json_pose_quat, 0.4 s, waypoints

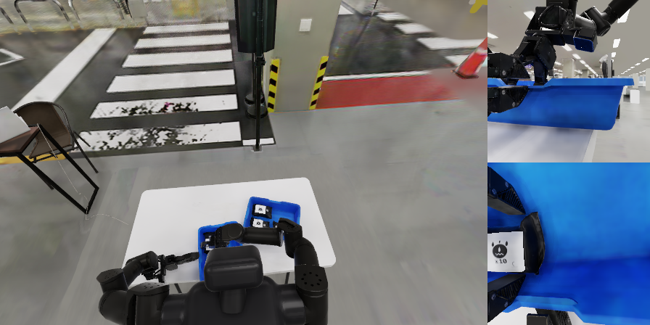R 371 144 22, 17 36 -92, -4 93 36, 84. L 314 209 75, 20 -98 0, 0 0 -100, 10. Camera -94 -43 1268, 66 -2 -75, -6 -100 -2
{"right": {"position": [0.371, 0.144, 0.022], "rotation": [0.090, -0.005, 0.979, 0.186], "gripper": 0.084}, "left": {"position": [0.314, 0.209, 0.075], "rotation": [0.072, -0.071, 0.702, -0.705], "gripper": 0.010}}

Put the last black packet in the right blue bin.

{"right": {"position": [0.370, 0.143, 0.023], "rotation": [0.089, -0.005, 0.979, 0.184], "gripper": 0.018}, "left": {"position": [0.314, 0.210, 0.074], "rotation": [0.072, -0.071, 0.704, -0.703], "gripper": 0.000}}
